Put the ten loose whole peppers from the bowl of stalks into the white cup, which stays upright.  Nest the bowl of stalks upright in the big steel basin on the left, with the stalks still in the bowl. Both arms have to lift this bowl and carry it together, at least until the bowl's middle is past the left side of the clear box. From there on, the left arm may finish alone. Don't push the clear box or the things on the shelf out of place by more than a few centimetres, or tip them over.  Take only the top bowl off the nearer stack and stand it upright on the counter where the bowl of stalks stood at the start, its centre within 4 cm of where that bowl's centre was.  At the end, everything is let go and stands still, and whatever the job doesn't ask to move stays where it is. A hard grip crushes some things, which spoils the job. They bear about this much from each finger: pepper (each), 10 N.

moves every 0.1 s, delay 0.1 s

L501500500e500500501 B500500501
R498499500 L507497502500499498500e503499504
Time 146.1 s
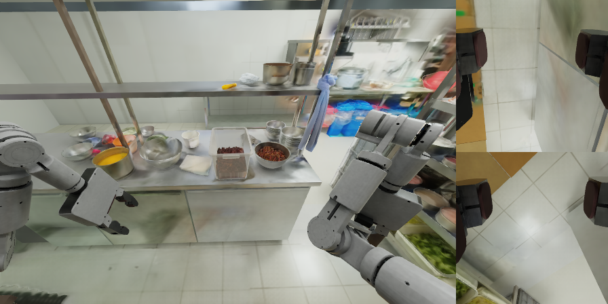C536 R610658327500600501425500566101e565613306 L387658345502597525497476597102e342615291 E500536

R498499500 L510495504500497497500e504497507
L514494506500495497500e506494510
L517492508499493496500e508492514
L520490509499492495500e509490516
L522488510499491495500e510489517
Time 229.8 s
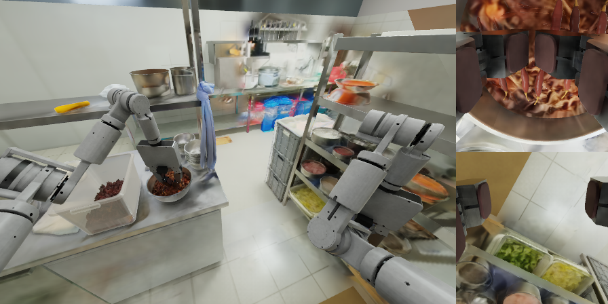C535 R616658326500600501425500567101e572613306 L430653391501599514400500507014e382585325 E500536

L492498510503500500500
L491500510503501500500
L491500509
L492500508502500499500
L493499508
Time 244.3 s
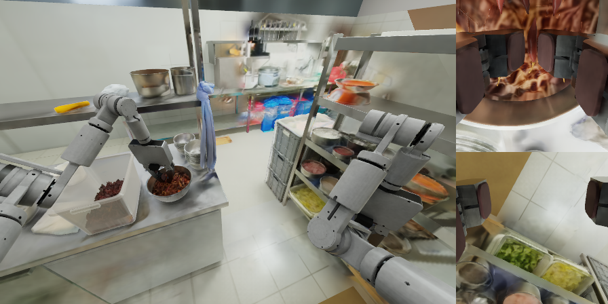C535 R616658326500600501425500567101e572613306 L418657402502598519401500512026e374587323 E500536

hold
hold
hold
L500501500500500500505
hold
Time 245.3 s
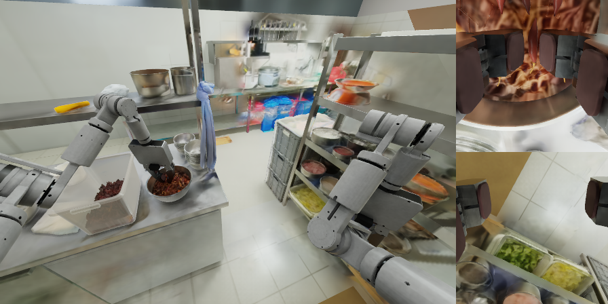C535 R616658326500600501425500567101e572613306 L418657402502598519401500512026e374587323 E500536

hold
hold
hold
hold
hold
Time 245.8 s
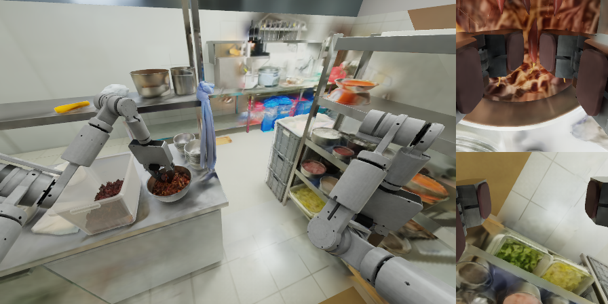C535 R616658326500600501425500567101e572613306 L418657402502598519401500512026e374587323 E500536

hold
hold
hold
hold
hold
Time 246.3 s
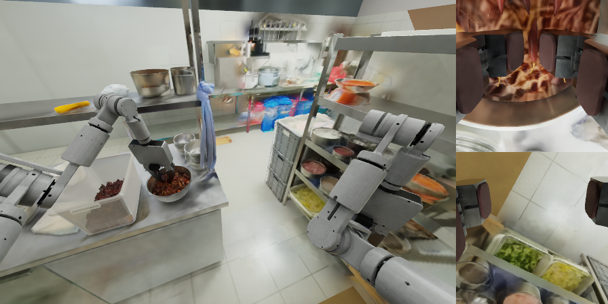C535 R616658326500600501425500567101e572613306 L418657402502598519401500512026e374587323 E500536

hold
hold
hold
hold
hold
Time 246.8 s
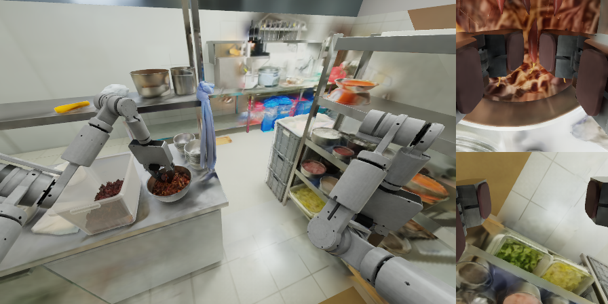C535 R616658326500600501425500567101e572613306 L418657402502598519401500512026e374587323 E500536

hold
hold
hold
hold
hold
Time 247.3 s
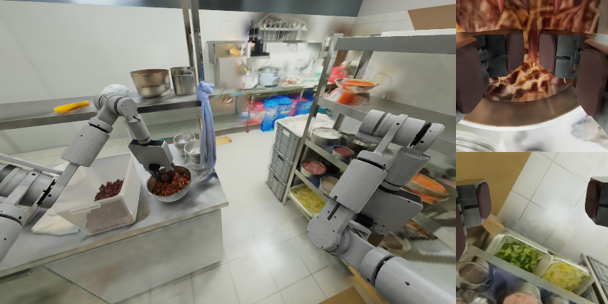C535 R616658326500600501425500567101e572613306 L418657402502598519401500512026e374587323 E500536

hold
hold
hold
hold
hold
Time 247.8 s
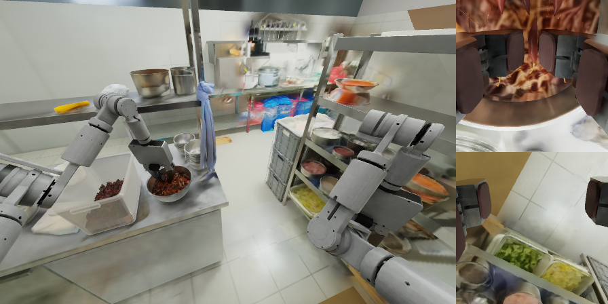C535 R616658326500600501425500567101e572613306 L418657402502598519401500512026e374587323 E500536

hold
L500501498
L499503497
L499504498500500500495
L499504500500500500495
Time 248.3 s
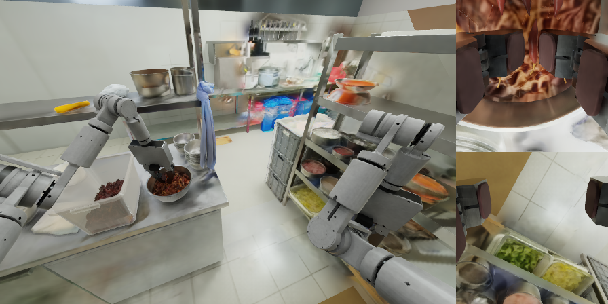C535 R616658326500600501425500567101e572613306 L418657402502598520401500512021e374588322 E500536

L500505500
L500505499500500500494
L500504499499500500494
L499504500499500500505
hold
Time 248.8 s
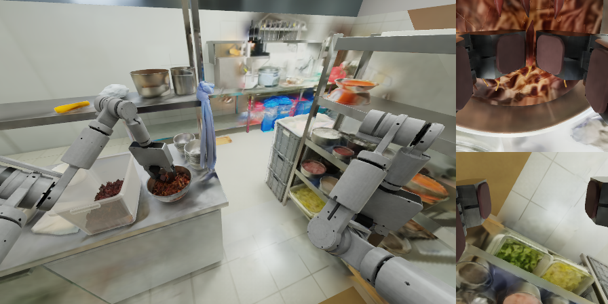C535 R616658326500600501425500567101e572613306 L418659401503598520401500512011e373589322 E500536

hold
L500499499
L500497499
L500496500
L500495500
L500492500
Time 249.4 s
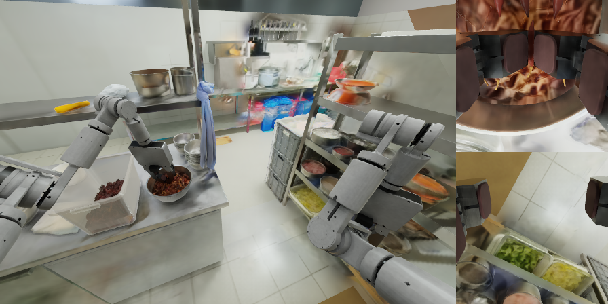C535 R616658326500600501425500567101e572613306 L418658401503598519401500511013e373588322 E500536

L500489500
L501488504
L501488508
L501488510
L501490509
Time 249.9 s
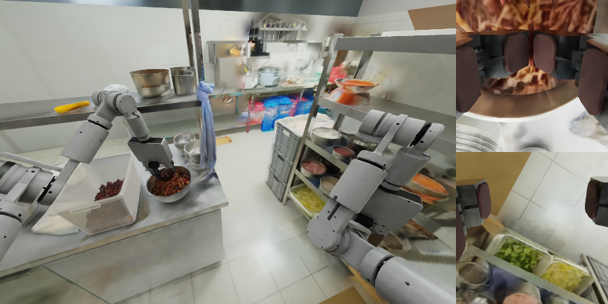C535 R616658326500600501425500567101e572613306 L418654403503598518401500511013e375585324 E500536

L501495504
hold
hold
hold
L500496500501499500500e499499500
L499486499501495500500e498492501
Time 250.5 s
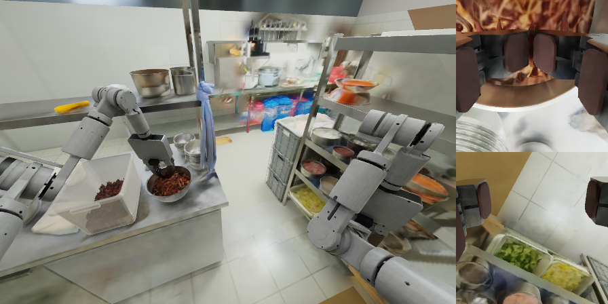C535 R616658326500600501425500567101e572613306 L418652404502598519401500511013e376581325 E500536

L498473498502491500500e497483502
L496462496503488501500e496476503
L494455494504485501500e496471502
L492450492505483501500e495467501
L490450489505482501500e495465500
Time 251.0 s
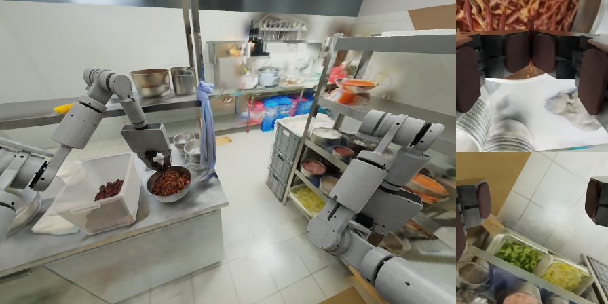C535 R616658326500600501425500567101e572613306 L416635402497597523401499489013e375571325 E500536

L488452488505482501500e496466499
L488456488505484501500e497469498
L489463488504486501500e497472497
L491472490504489501500e498478497
L494483494503494501500e498487498
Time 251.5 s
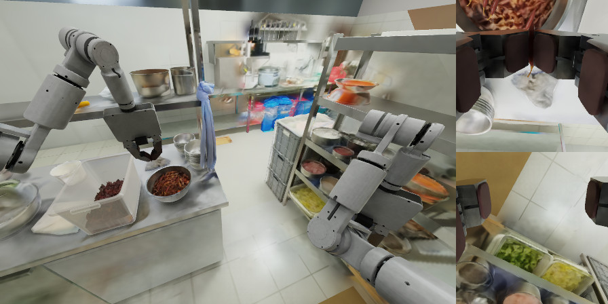C535 R616658326500600501425500567101e572613306 L411613396488595529409500459013e373556325 E500536

L497494498e500495499
hold
hold
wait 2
L497500501e498500499
L487500504501500499500e489503497
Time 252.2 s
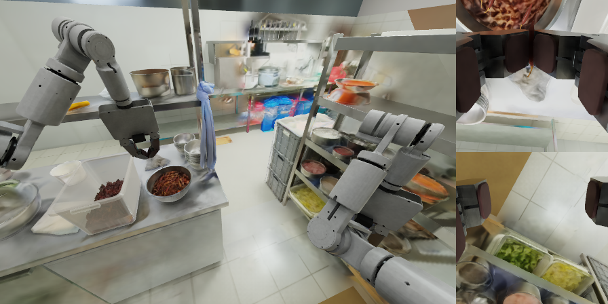C535 R616658326500600501425500567101e572613306 L410610395486594530410501456013e371554324 E500536

L474500507502501498500e475508492
L461500508504502497500e462513486
L448500509505502496500e452518479
L436501507506502496500e446521472
L426502503508501498500e442524464
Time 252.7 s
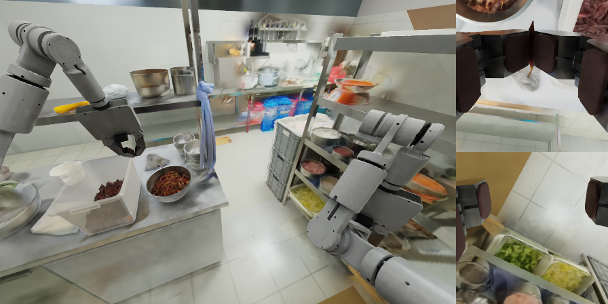C535 R616658326500600501425500567101e572613306 L390609398491593536409507460013e355559316 E500536

L418502498509500499500e442526456
L412501491509500501500e444528449
L408501483509499503500e448528442
L408502475508498504500e453527437
L411502469508497506500e461526435
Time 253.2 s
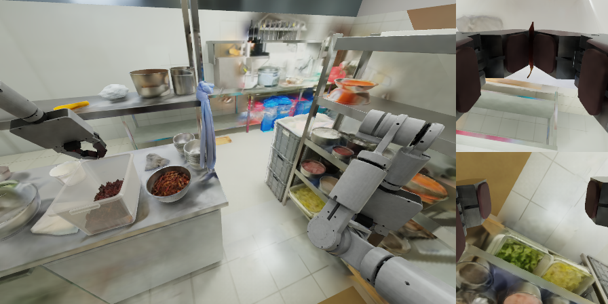C535 R616658326500600501425500567101e572613306 L347610394490586551408511463013e327573292 E500536

L417501464507497507500e468524435
L425501461505497508500e476521438
L435500462504497507500e483517444
L449500467503498506500e489514453
L463500474502498505500e493510465
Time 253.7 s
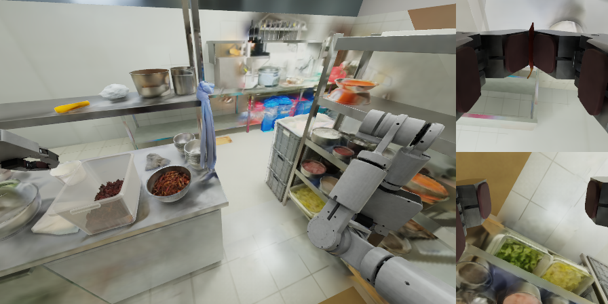C535 R616658326500600501425500567101e572613306 L308610376477578559408503460013e313583262 E500536

L479500484501498504500e497506479
L492500493e499503491
L498500499
hold
hold
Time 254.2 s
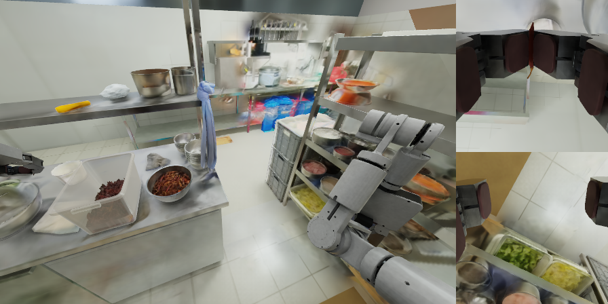C535 R616658326500600501425500567101e572613306 L301610371473576559409500459013e311585254 E500536

hold
L500500504501501499500e500501499
L498500517502501499500e501501502
L494502532503501499500e502501507
L492504547505502498500e503502511
L487510556506501498500e504504513
L481518561506500498500e506506516
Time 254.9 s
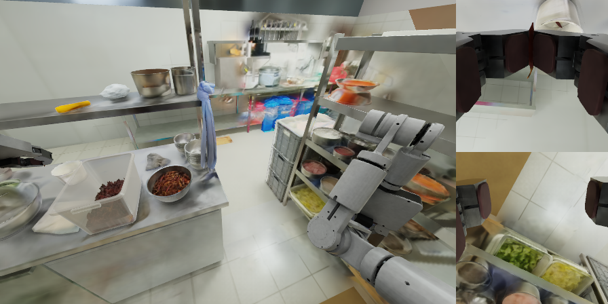C535 R616658326500600501425500567101e572613306 L298610387476572565408505462013e312586257 E500536

L475526563506500499500e507508519
L469536561505499500500e509511519
L463545555504497501500e510514519
L460552547503496503500e511516518
L458558536502496504500e512518514
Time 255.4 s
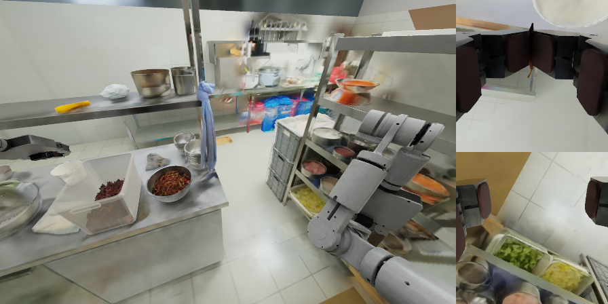C535 R616658326500600501425500567101e572613306 L281624419474563573409509460013e316591266 E500536

L459560525502496504500e511519511
L463558515501496505500e511519509
L469552507499496505500e510516508
L478540503499498503500e508512506
L487524501499499502500e504507503
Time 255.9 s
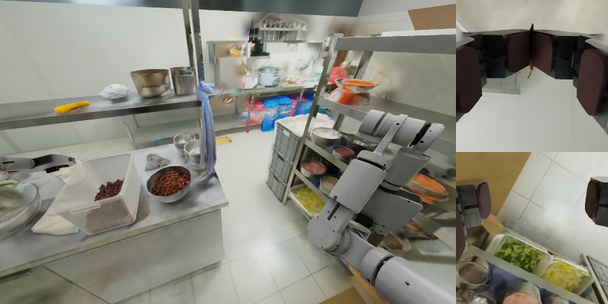C535 R616658326500600501425500567101e572613306 L262651429463559572411501454013e321599271 E500536

L495510499e502503501
L500502499
hold
hold
hold
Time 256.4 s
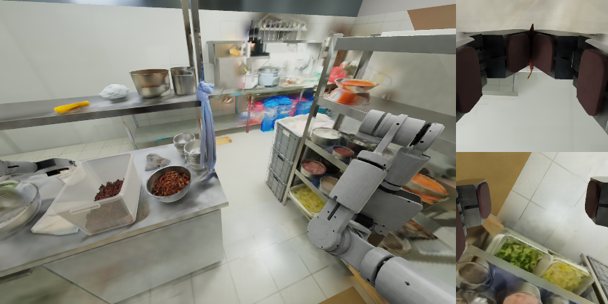C535 R616658326500600501425500567101e572613306 L259655429462559571412500453013e322601272 E500536

hold
L501501497
L503500494
L503500495500500500522
L501500497500500500522
L501501498500500500508
L501500498
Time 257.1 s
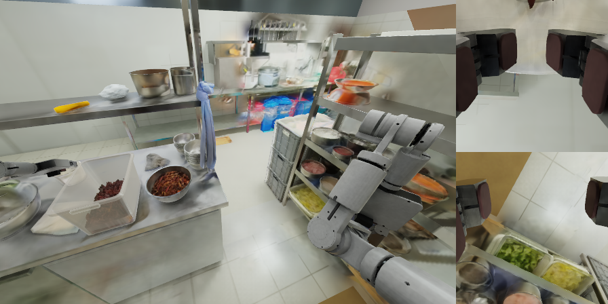C535 R616658326500600501425500567101e572613306 L261655428462559571412500453036e322601270 E500536

L501500497
L502500496500500500510
L503500494
L503500494
L501501496
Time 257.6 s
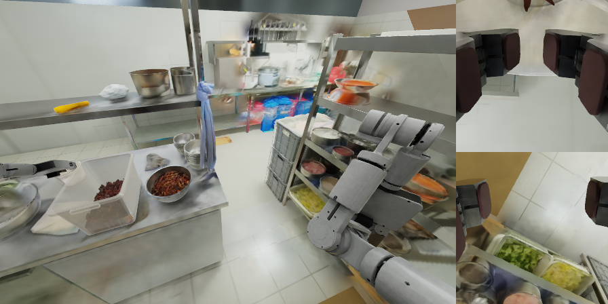C535 R616658326500600501425500567101e572613306 L262655426462559572412500453036e321601268 E500536

L501501496
L502500495500500500507
L502500495
L502500496
L502501496500500500509
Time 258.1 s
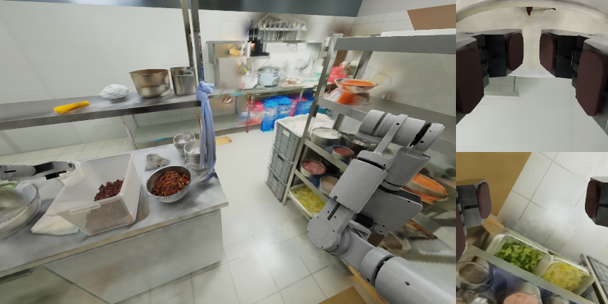C535 R616658326500600501425500567101e572613306 L263655424462559572412500453032e320601265 E500536

L502501496
L502500497500500500506
L501499498500500500480
L500498498500500500484
L501494496
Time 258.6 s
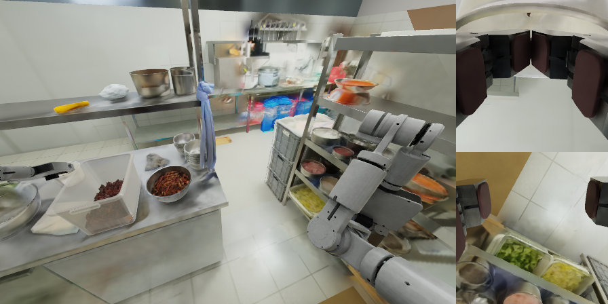C535 R616658326500600501425500567101e572613306 L264654423463559572412501453013e319601263 E500536

L503490494
L502493496
L500498499
hold
hold
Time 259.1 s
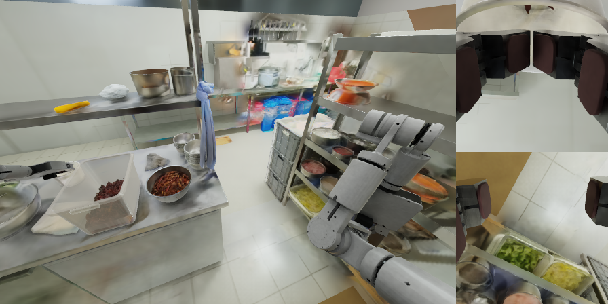C535 R616658326500600501425500567101e572613306 L265653421463559571412500453012e318600262 E500536

L500500500500500500508
hold
hold
hold
hold
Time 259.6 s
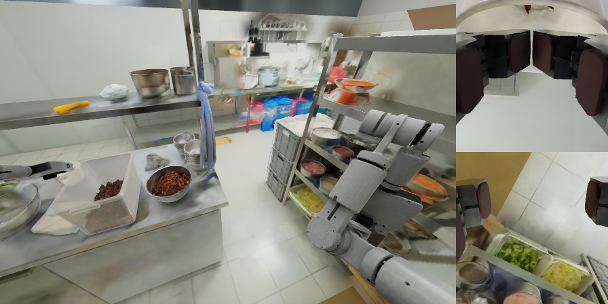C535 R616658326500600501425500567101e572613306 L265653421463559571412500453014e318600261 E500536

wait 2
L502496500e499499500
L509486498500501499500e498495500
L519473495499502497500e496491499
L526461491498502496500e495487500
L532452486498502495500e494485498
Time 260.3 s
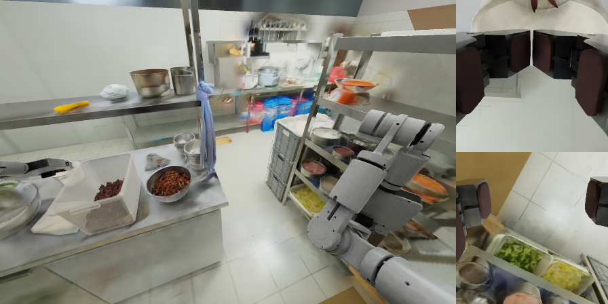C535 R616658326500600501425500567101e572613306 L270647418465562570411501455014e317598261 E500536

L536447477498503496500e493484495
L537447467497503497500e493484492
L536451458496503497500e493485491
L533455451496503498500e493486490
L529462446495502499500e494488490
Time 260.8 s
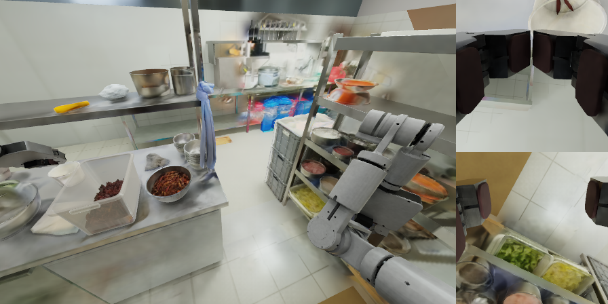C535 R616658326500600501425500567101e572613306 L290623401474569567409505459014e314590259 E500536

L523470445495501500500e495490491
L518477448495500501500e496493491
L513485454496500502500e497495493
L508489466497500502500e498497494
L504495479e499498497
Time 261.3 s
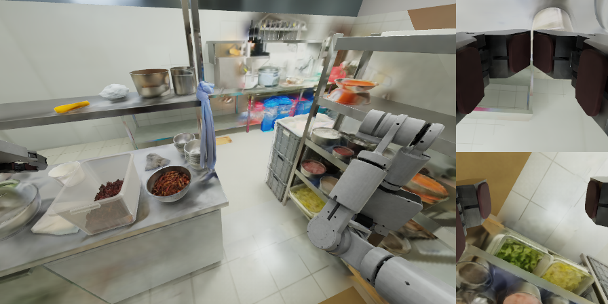C535 R616658326500600501425500566101e572613306 L300610375474575561408500460014e312586254 E500536

L501496493e500499499
hold
hold
hold
hold
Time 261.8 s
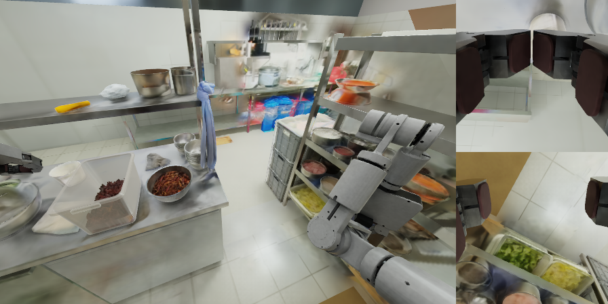C535 R616658326500600501425500567101e572613306 L301609371473575560408500460014e312585254 E500536

L505501503500500499500e501499505
L517501511499500497500e502496516
L534502522498502495500e505492530
L552500532498503493500e510488543
L568501536496503491500e516484554
L581500537495503491500e523480562
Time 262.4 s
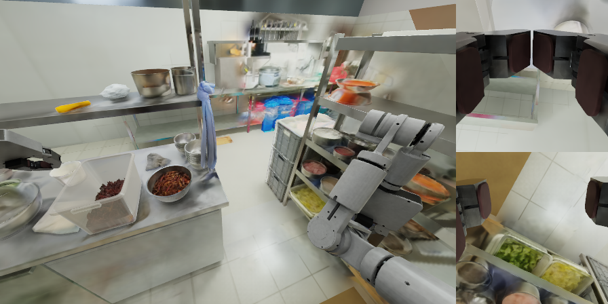C535 R616658326500600501425500567101e572613306 L317610381481579558408507461014e315582267 E500536

L590499535494503492500e530476566
L597499530492503493500e539473568
L601498522491503495500e548470567
L602497514491502497500e555469562
L598498505490501499500e560468556
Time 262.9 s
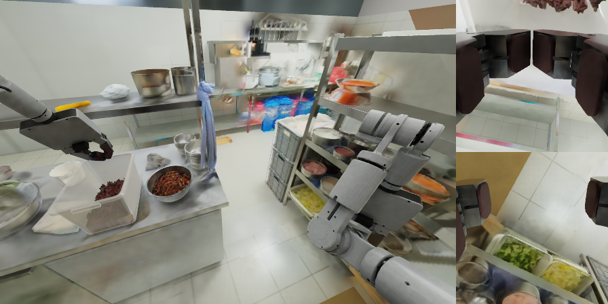C535 R616658326500600501425500567101e572613306 L366610395494588547409514462014e334569300 E500536

L591498497491500501500e563469548
L582498491492499503500e563472539
L572499488493499504500e561476531
L560499486495498505500e555480523
L547500486496498505500e546484515
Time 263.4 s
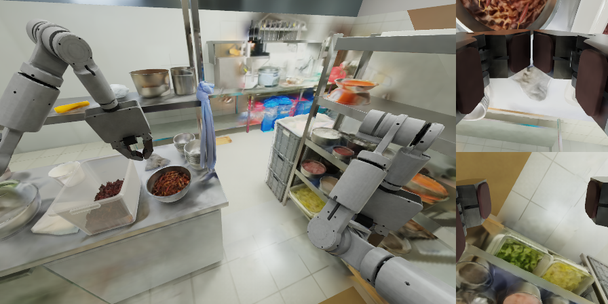C535 R616658326500600501425500567101e572613306 L408610392491594533410506458014e363556321 E500536

L534500489497499504500e534489510
L519500493e520494505
L507500497e507499502
hold
hold
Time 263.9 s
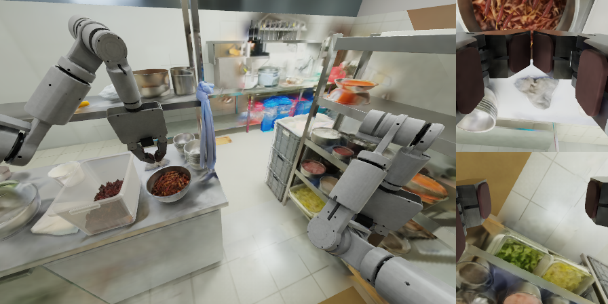C535 R616658326500600501425500567101e572613306 L420610388486595529410500457014e377551325 E500536

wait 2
L501502502e501502500
L504507506499503500500e502506501
L506513510498507499500e502511502
L508519514497510499500e502517503
L509525517497512498500e503522503
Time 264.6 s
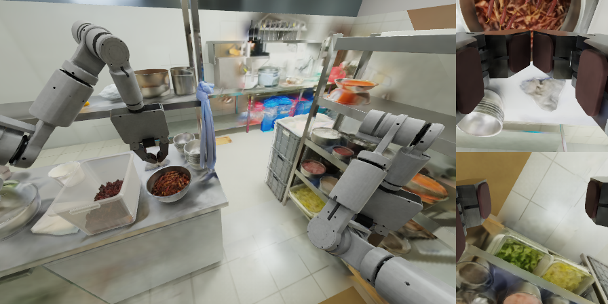C535 R616658326500600501425500567101e572613306 L422613391488595528407500463014e378554326 E500536

L509531519497514498500e503525503
L507535520496515499500e504527502
L505538519496515499500e506527502
L504541517496515499500e505529501
L501543515496514499500e505528500
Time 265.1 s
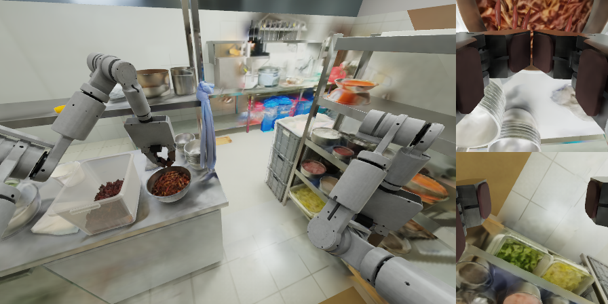C535 R616658326500600501425500567101e572613306 L425630401498597525400500490014e380567327 E500536

L499542513497513500500e505526499
L498538510497512500500e504523498
L498533507497510500500e504519498
L497526504498507500500e503514498
L499516502499504500500e501509499
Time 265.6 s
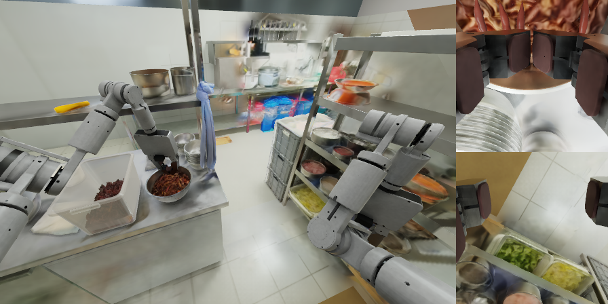C535 R616658326500600501425500567101e572613306 L424649407503598520401500513014e382578326 E500536

L499506500e501503500
hold
hold
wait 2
L502505497500500500516
L504509493500500500516
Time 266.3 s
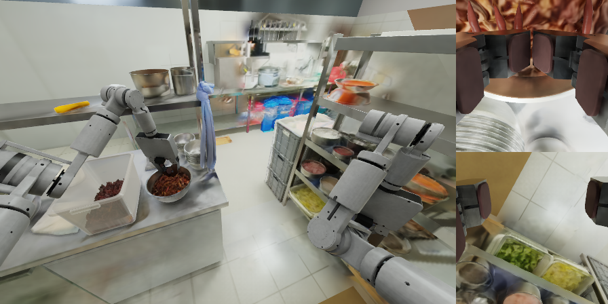C535 R616658326500600501425500567101e572613306 L425652407503598519401500515019e382581326 E500536

L503507495500500500505
L501506497
L501507498
L500509499500500500505
L500509499
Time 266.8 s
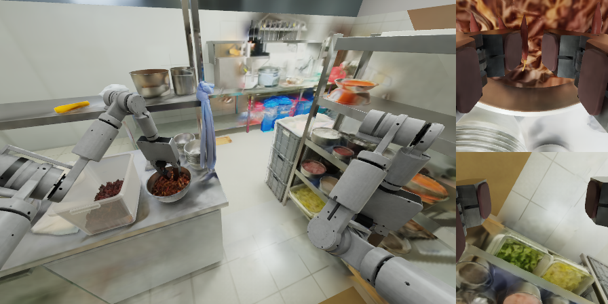C535 R616658326500600501425500567101e572613306 L426656405503598519401500516031e381584325 E500536

L499507499
L498504500500500500505
L497503501
L497502501
L496501500
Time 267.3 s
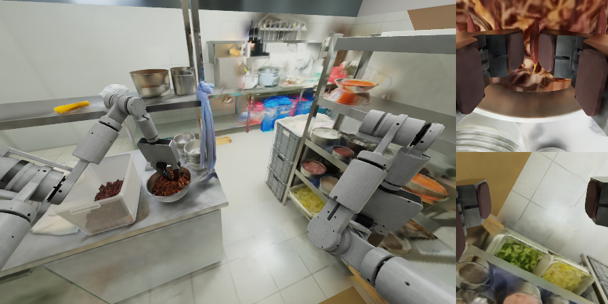C535 R616658326500600501425500567101e572613306 L426657405504598519401501516026e380586325 E500536

L496500500
L497501500500500500492
L499503500500500500492
L500505500500500500496
L500505500500500500494
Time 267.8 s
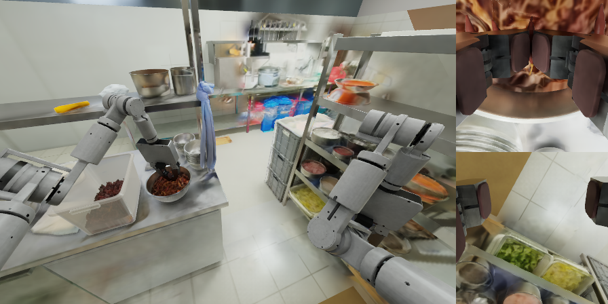C535 R616658326500600501425500567101e572613306 L425658406504598520401501516017e379586324 E500536

L500504500
L500503500
hold
hold
L500499499
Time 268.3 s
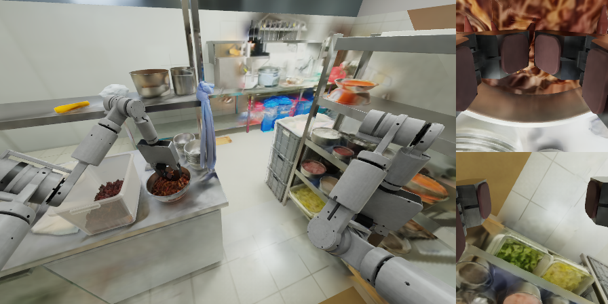C535 R616658326500600501425500567101e572613306 L425659406504598520401501516011e379587324 E500536

L500498499
L499496500
L499495500
L500492500
L500489500
